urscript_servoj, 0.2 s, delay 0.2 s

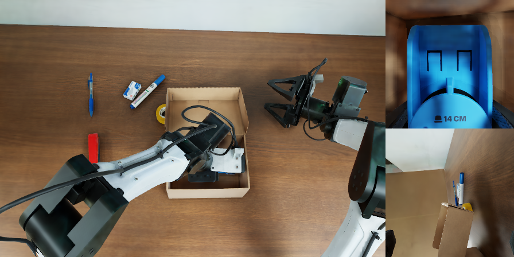R joints -15 127 69 18 -75 54, 476 -200 95, 43 88 -17, -12 -13 -98, 98. L joints -42 113 69 -24 5 48, 308 -50 25, 21 -31 -93, -98 -3 -21, 55. Camera 58 6 811, 40 -1 -91, 3 -100 2
servoj([-0.2580, 2.2083, 1.1961, 0.3160, -1.3005, 0.9419]) # right
rq_move(1) # right
servoj([-0.7344, 1.9695, 1.1960, -0.4183, 0.0829, 0.8358]) # left
rq_move(113) # left

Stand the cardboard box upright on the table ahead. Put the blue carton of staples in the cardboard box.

servoj([-0.2339, 2.2476, 1.1767, 0.4666, -1.3395, 1.1462]) # right
rq_move(0) # right
servoj([-0.7344, 1.9699, 1.1959, -0.4192, 0.0829, 0.8361]) # left
rq_move(217) # left
